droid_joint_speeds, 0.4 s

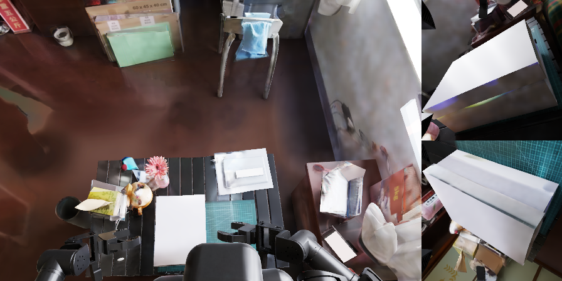R joints 8 -46 32 -118 107 -31 0, 275 -32 195, 32 79 -53, -39 61 69, 94. L joints 34 63 7 -103 -113 -32 44, 271 294 203, 29 -80 -52, 41 60 -69, 94. Camera 52 18 1485, 43 -2 -90, -6 -100 0

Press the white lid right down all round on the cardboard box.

[0.05, -0.04, -0.02, -0.04, 0.00, 0.03, 0.00, 0.00, -0.03, 0.03, 0.00, 0.07, 0.00, 0.00, 0.06, 0.00]
